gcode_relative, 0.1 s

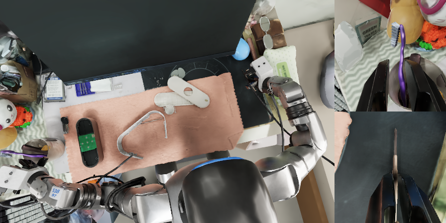R 271 -285 10, 40 14 -91, 30 -95 -1, 5. L 153 515 167, 49 75 -45, 80 -59 -10, 17. Camera 162 64 743, 8 -2 -100, -22 -98 0

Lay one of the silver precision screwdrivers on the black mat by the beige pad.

T1 G91 G1 X-0.5 Y0.4 Z0.0 A0.1 B0.3 C0.2 S0.0
T2 G91 G1 X0.0 Y0.0 Z0.0 A0.0 B0.0 C0.0 S17.2
